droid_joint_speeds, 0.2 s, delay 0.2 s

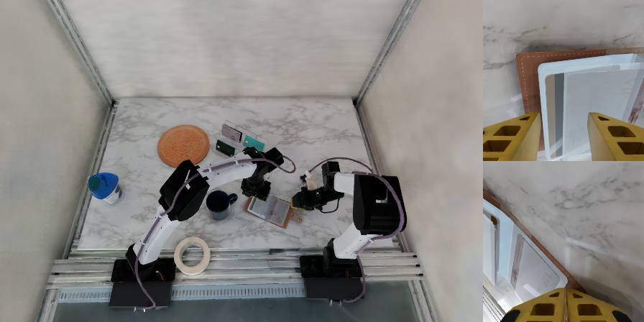R joints -2 94 35 -32 -41 -5, 220 -207 12, 3 65 -76, 1 -76 -65, 0. L joints -54 131 104 -61 6 -31, 246 -71 31, -7 -10 -99, -40 -91 12, 32. Camera -160 16 970, 51 -3 -86, -2 -100 2

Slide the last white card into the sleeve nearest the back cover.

[0.00, 0.00, 0.00, 0.00, 0.00, 0.00, 1.00, 0.06, -0.07, 0.15, -0.33, -0.16, -0.01, 0.68]
